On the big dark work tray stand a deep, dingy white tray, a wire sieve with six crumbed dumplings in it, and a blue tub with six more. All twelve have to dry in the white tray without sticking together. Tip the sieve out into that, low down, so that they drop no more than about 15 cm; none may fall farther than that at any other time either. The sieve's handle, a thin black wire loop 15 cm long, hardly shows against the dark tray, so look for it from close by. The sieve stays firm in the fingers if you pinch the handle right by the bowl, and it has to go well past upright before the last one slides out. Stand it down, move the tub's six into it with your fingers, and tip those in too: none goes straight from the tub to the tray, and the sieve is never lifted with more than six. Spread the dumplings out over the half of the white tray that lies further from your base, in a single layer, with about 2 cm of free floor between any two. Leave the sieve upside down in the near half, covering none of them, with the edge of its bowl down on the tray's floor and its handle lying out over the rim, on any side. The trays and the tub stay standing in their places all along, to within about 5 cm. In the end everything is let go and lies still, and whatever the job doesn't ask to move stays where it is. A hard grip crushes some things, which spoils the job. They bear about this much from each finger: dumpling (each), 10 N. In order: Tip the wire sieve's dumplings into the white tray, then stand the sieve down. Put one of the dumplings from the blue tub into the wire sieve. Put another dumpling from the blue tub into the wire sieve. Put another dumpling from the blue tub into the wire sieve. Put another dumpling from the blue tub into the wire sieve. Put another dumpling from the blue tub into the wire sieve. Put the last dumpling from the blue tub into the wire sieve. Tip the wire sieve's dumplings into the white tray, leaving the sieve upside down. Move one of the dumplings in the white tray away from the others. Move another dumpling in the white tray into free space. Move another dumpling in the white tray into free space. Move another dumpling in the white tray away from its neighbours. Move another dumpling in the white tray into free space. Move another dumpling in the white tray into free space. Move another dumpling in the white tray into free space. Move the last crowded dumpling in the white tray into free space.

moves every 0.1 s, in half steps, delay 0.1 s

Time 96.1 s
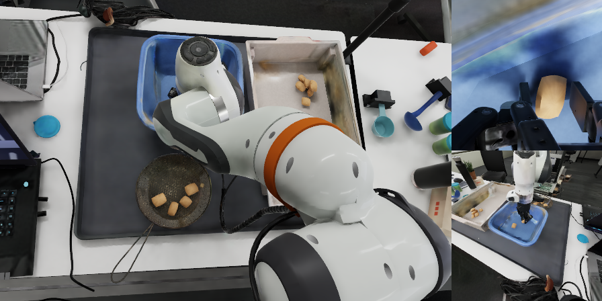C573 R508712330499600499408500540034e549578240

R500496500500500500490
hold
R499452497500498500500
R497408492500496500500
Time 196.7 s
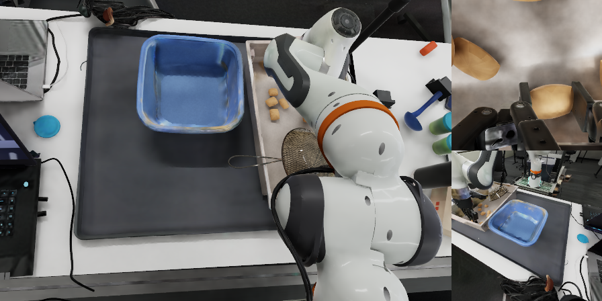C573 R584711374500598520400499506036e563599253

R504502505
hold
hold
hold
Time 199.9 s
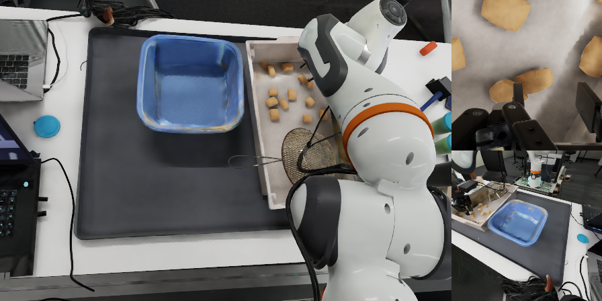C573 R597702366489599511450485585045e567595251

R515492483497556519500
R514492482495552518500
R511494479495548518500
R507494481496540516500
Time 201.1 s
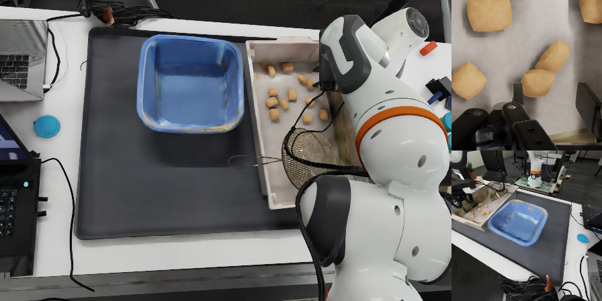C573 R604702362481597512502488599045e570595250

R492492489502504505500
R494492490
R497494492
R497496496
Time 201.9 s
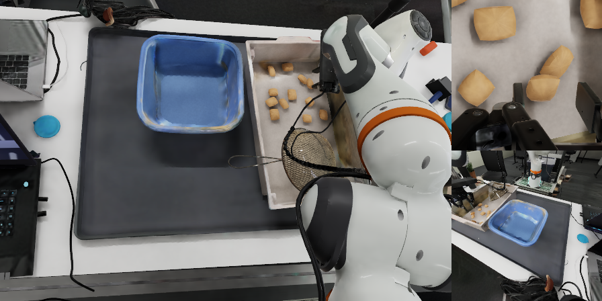C573 R602701360479597513505488599045e569593249

R503502504
R504502505
R503502504
R503502504
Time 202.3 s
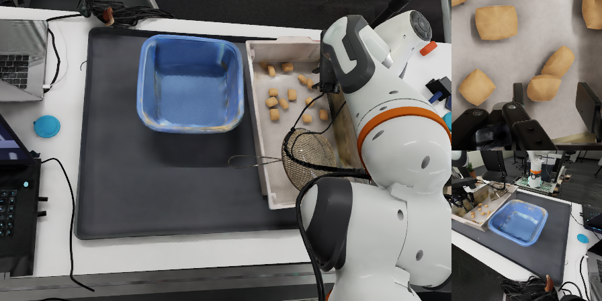C573 R602701360479597513504488599045e569593249

R503502504
R503516506502506501493
R503528506502510501493
R503538506500512500500
R504534505500510500500
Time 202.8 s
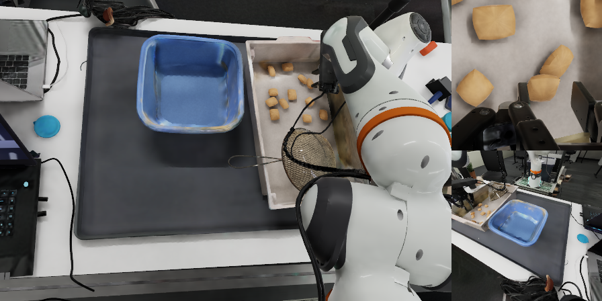C573 R603702361479597514506487599038e569593249

R503532506500508500500
R501528507500508500500
R501526507500506500500
R499526506
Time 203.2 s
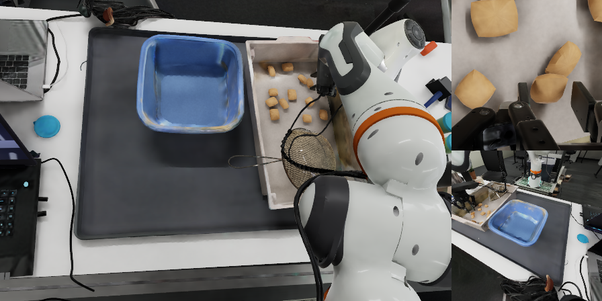C573 R603706360479597515507487599038e569595250

R498524508
R498524508
R495520509
R495516509
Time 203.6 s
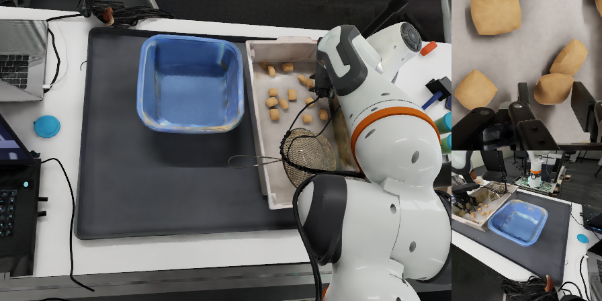C573 R604708360480597515508487599038e569596251

R495512509
R497510510
R497508510
R498508508
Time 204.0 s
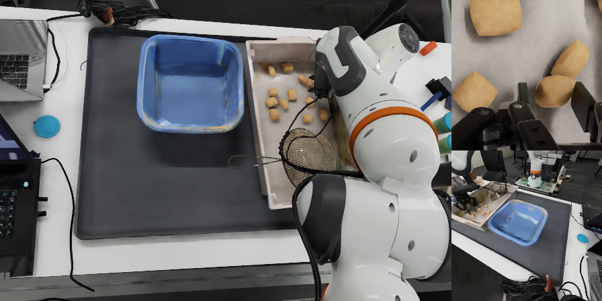C573 R603709360480597515508487599038e569596251

R501506507
R503502506
R503500506
R504498505
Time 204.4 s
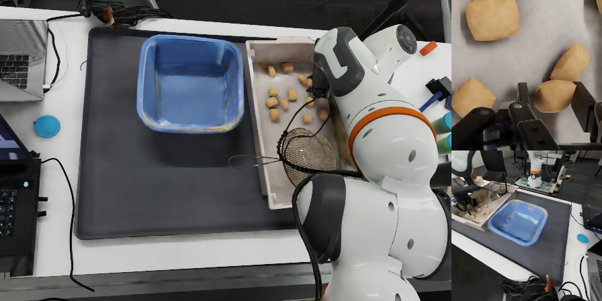C573 R603710361480597515509487599038e570597251

hold
hold
hold
R497500496
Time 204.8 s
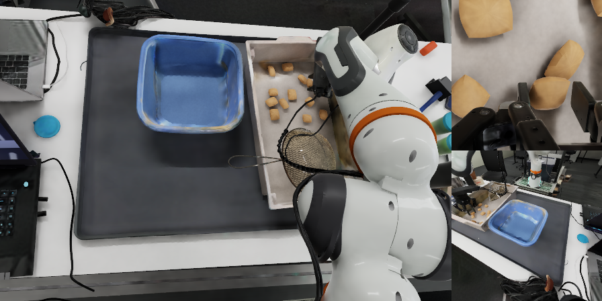C573 R603710362480597516510486599038e570597251

R497500496
R500500496
R500500496
R500500496
R500500496
R500500496498500499490
R500500496498500499491
R500500496498500499493
hold
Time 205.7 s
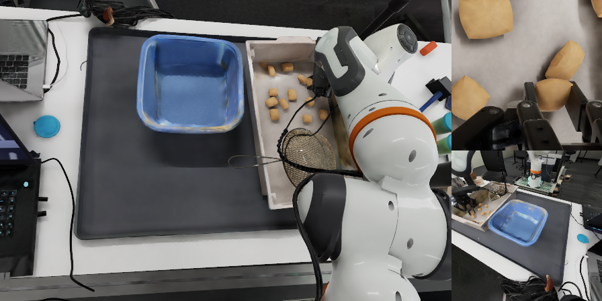C573 R603710362480597516510486599029e570597251

R505472496497498494500
R509448496496498487500
R516448495493496474500
R520454492491494466500
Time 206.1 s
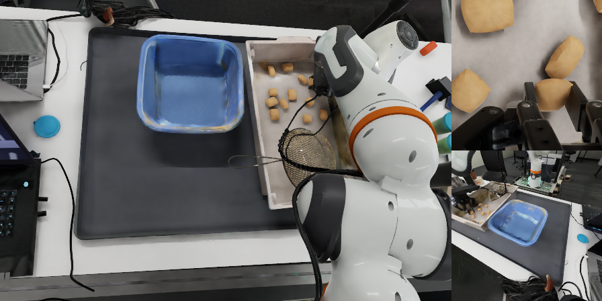C573 R605708361484598514508487599029e569597251

R521470490488494458500
R523484487487492455500
R527492487488492453500
R532496487489492452500
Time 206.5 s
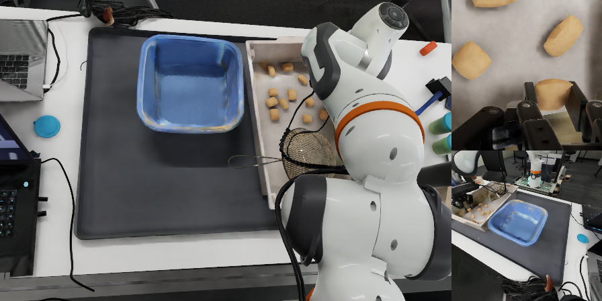C573 R608703361503600507503493600029e563595251

R534502491492494455500
R532506494493494458500
R525518499496494469500
R521524504500494478500
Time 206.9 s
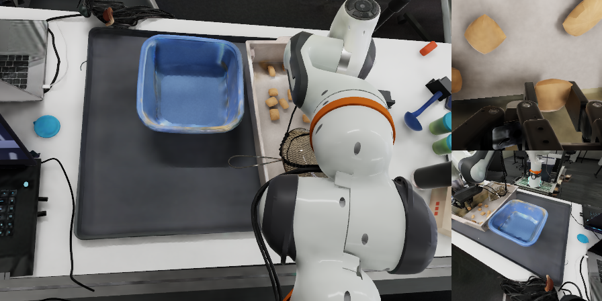C573 R612703358524597500499500600029e556597253

R517526507503496486500
R517524507503496490500
R514520507504496493500
R512516508504496493500
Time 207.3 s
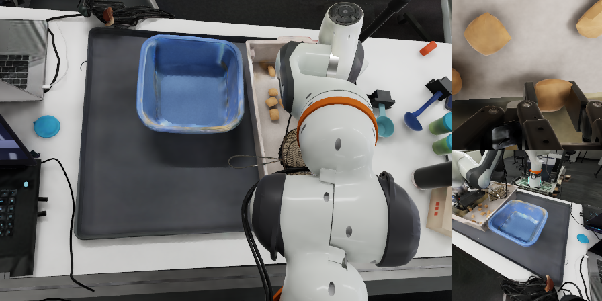C573 R613708358531595499498502600029e554600254

R508512511505496494500
R505510512505498494500
R505508512505498496500
R503504511505496496500
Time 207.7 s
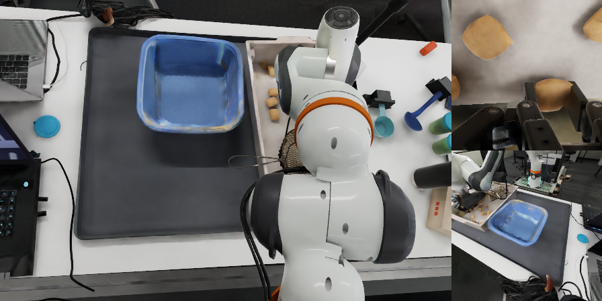C573 R614710357532595499498502600029e554601255

R505502512505496496500
R505498512505496496500
R505498512505496496500
R505498512505498496500
R505498512505498496500
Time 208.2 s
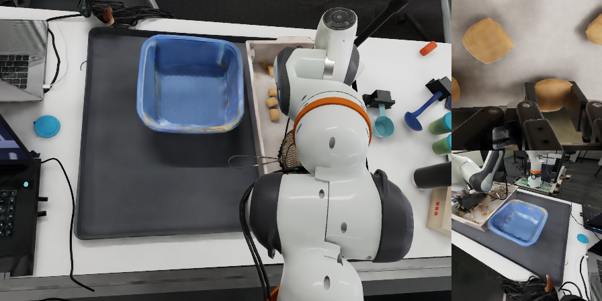C573 R614711358533595499497502600029e553602255

R504498509
R501500507
hold
hold
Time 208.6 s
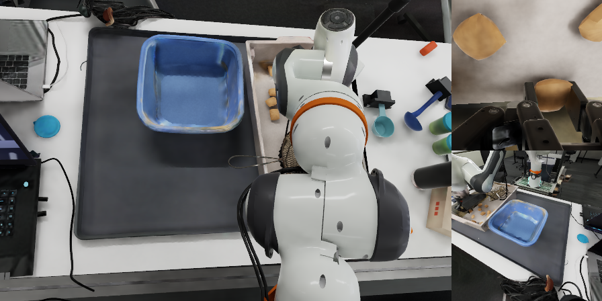C573 R614710359534594500496501600029e553602255

hold
hold
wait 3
R498500499501500503519
R498500499501500503519
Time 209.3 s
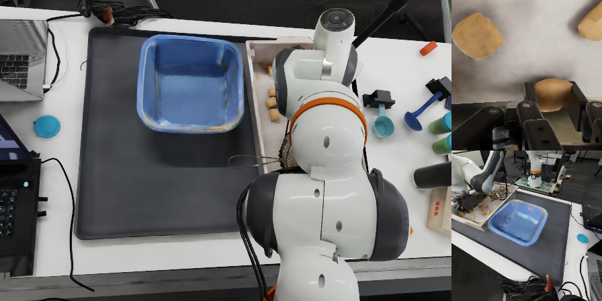C573 R615710359535594501497501600030e552602255

R486470493499498506516
R473442486499498511506
R444442473500494518500
R418454455495492527500
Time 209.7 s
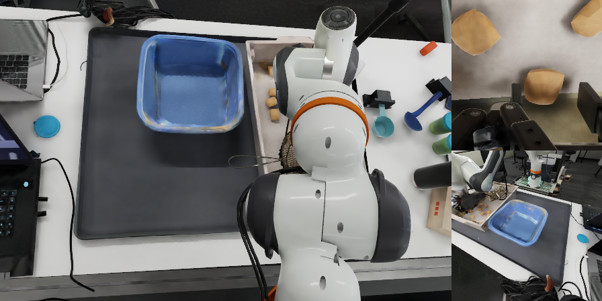C573 R614708360534594502496499600048e552601254

R400474437492490532500
R389488427491488536500
R388492424491488536500
R395492425491488534500
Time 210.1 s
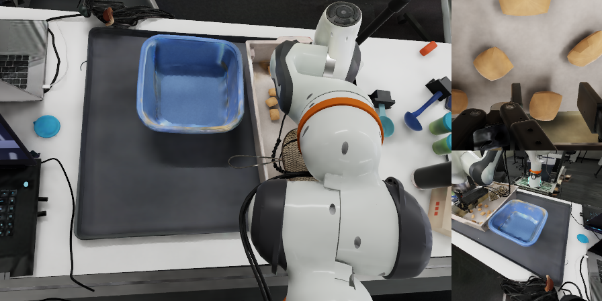C573 R603704356524597502494499600048e552593250

R418490437494488529500
R430488443494490524500
R438488450495490522500
R443490454496490521500
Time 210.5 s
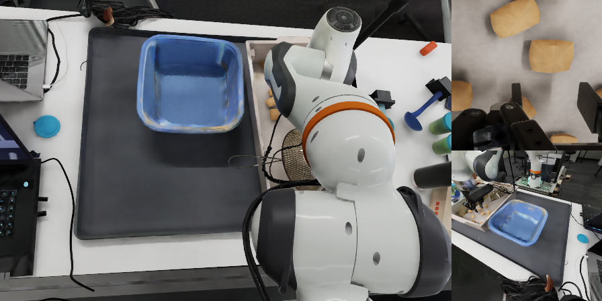C573 R593704350513599501491500600048e551587247

R447490459496490521500
R454490463497492519500
R460490468498492517500
R464490470499492515500
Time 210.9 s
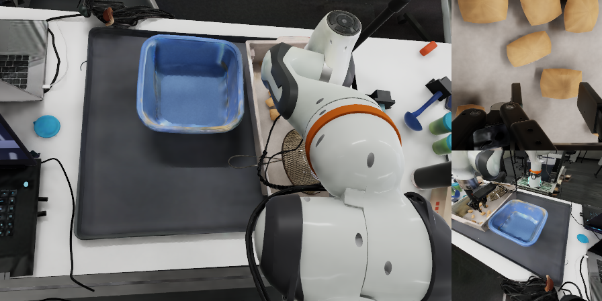C573 R587704347508600500490501599048e552584245

R466490471499492515500
R466490471499492515500
R467490472498492512500
R473490475499494511500
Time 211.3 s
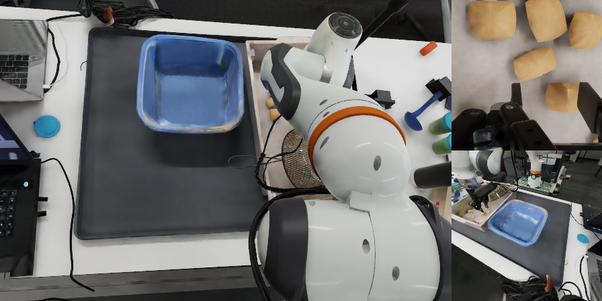C573 R584705346504600500489501599048e552582244

R477490479500494509500
R481490481500494509500
R484490483500494509500
R484490483500494509500
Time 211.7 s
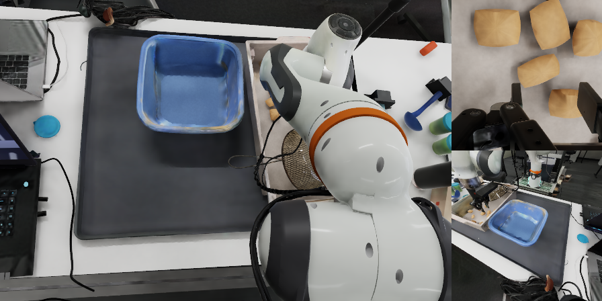C573 R583704345503600500488501599048e552581243

R486490484499494506500
R488490485499496506500
R490492488
R495496493
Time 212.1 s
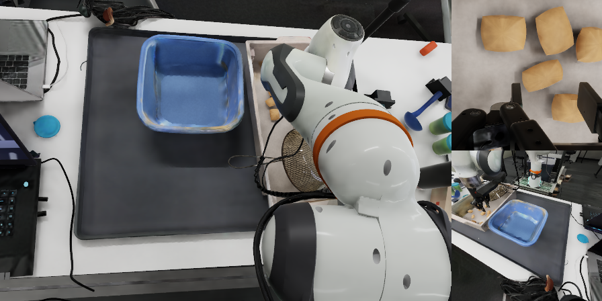C573 R582703344500600500486500599048e553580242

R497500496
hold
R502504501
R501504503
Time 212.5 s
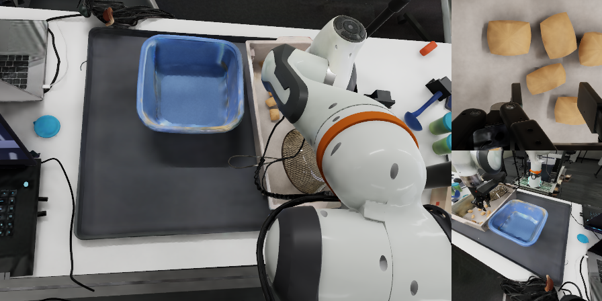C573 R581703343499600500486500599048e553579241

R501502503
R501502503
R501502503
R501502503
R501502503
R501502503
R501518503
R500528504500504500500
R499538506
R500532509501506498500
R502530513
R503526515504504497500
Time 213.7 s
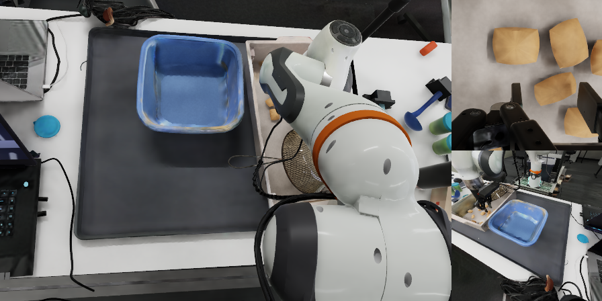C573 R580707341499600497487502599048e553581243

R504524518505504498500
R504522518505504498500
R504522518505504498500
R504522518506504497500
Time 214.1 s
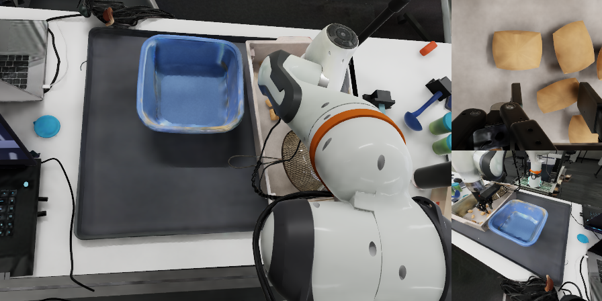C573 R580710341498600497487503599048e553582244

R504518518506502497500
R502516517505502498500
R503514515
R503512515
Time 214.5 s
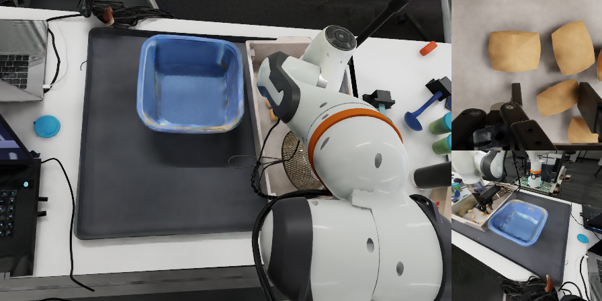C573 R580711341499600498487502599048e553583244

R505510516
R505508516504502497500
R504506513
R502504510
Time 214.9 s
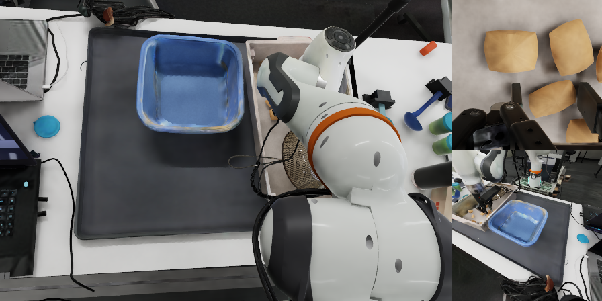C573 R581712342499600498487501599048e553583245

R501502507
hold
hold
hold
